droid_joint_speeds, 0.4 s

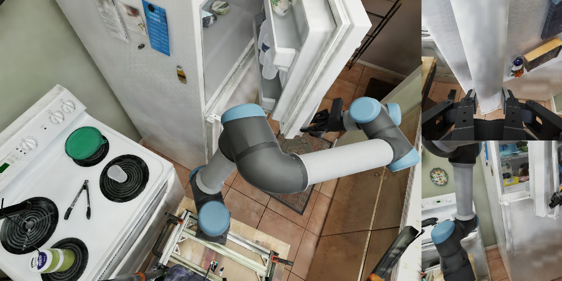R joints -242 -73 80 -60 -64 -150, 430 -295 281, 14 68 -72, 98 -20 0, 30. Camera -115 -13 1074, 44 10 -89, 22 -98 0

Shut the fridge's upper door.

[0.01, -0.14, 0.19, -0.08, 0.05, 0.07, 0.77]
